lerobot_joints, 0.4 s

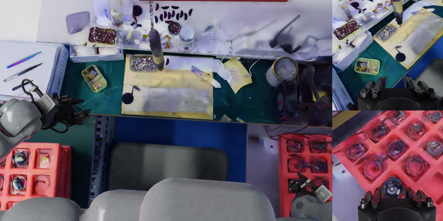R joints 11 1 -125 116 122 32 28, 129 -465 -39, 27 -22 -94, -64 -77 0, 45. L joints 21 6 41 -125 -61 33 10, 330 278 174, 35 -35 -87, -71 -71 0, 39. Camera 113 11 1328, 19 1 -98, 6 -100 0
{"right_j1.pos": 11.0, "right_j2.pos": 0.9, "right_j3.pos": -124.9, "right_j4.pos": 116.0, "right_j5.pos": 121.8, "right_j6.pos": 31.9, "right_j7.pos": 28.1, "right_grip.pos": 50, "left_j1.pos": 21.1, "left_j2.pos": 5.5, "left_j3.pos": 40.7, "left_j4.pos": -125.4, "left_j5.pos": -61.0, "left_j6.pos": 33.0, "left_j7.pos": 10.4, "left_grip.pos": 44}

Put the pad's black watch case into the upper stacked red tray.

{"right_j1.pos": 8.2, "right_j2.pos": 6.8, "right_j3.pos": -125.5, "right_j4.pos": 113.3, "right_j5.pos": 126.8, "right_j6.pos": 35.9, "right_j7.pos": 24.8, "right_grip.pos": 33, "left_j1.pos": 21.1, "left_j2.pos": 5.5, "left_j3.pos": 40.7, "left_j4.pos": -125.4, "left_j5.pos": -61.0, "left_j6.pos": 33.0, "left_j7.pos": 10.4, "left_grip.pos": 45}
